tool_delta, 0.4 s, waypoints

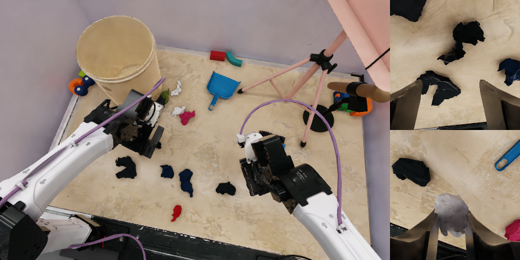R 175 649 61, -10 96 25, 94 1 34, 29. L -181 673 179, 6 98 20, 90 3 -44, 72. Camera 755, 0 94 33, 100 0 0

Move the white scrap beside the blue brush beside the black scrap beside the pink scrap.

R461492532499489501496 L518516518493495522500
